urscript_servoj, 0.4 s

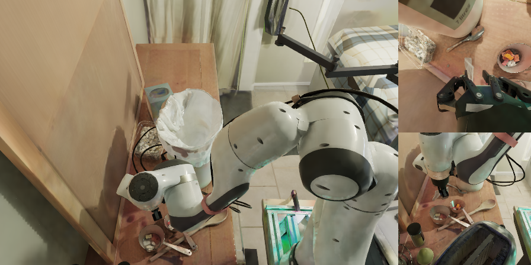R joints -15 7 2 -136 -42 147 -5, 516 -172 56, 11 -40 -91, -43 81 -40, 49. Camera 337 303 941, 2 -67 -74, -100 -3 0
servoj([-0.2683, 0.1146, 0.0295, -2.3759, -0.7357, 2.5721, -0.0806])
rq_move(113)

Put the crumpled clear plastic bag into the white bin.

servoj([-0.2674, 0.1267, 0.0240, -2.3531, -0.7399, 2.5682, -0.0840])
rq_move(115)
